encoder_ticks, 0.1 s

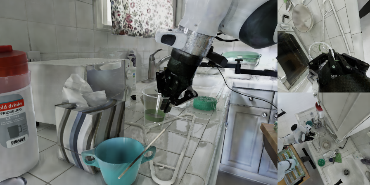R joints 8 -1 7 -148 -39 158 -9, 481 113 94, 30 -17 -94, -80 49 -35, 8. Camera 405 610 257, 29 -93 -24, -95 -31 2
2135,2037,2128,361,1606,3848,1945,8

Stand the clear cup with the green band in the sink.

2155,1961,2129,353,1703,3781,1856,8
